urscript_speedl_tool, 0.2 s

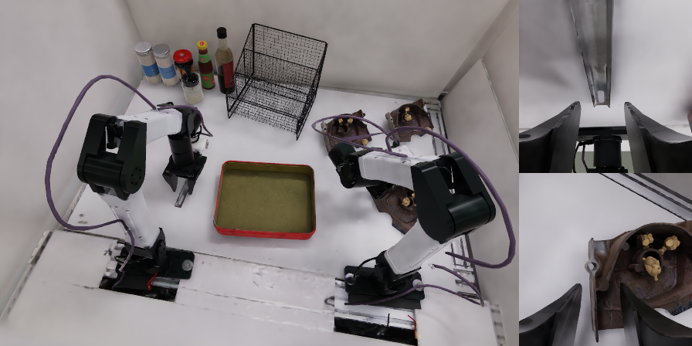R 388 760 413, 88 40 27, 35 -15 -93, 41. L -215 795 411, -4 99 -17, 97 0 -24, 45. Camera 826, 1 86 50, 100 -2 0

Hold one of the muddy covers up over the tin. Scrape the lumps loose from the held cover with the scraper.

speedl(in_tool([-0.023, -0.007, 0.023, 0.00, 0.00, 0.00]), a=5) # right
rq_move(144) # right
speedl(in_tool([0.002, 0.002, 0.025, 0.00, 0.01, -0.01]), a=5) # left
rq_move(134) # left
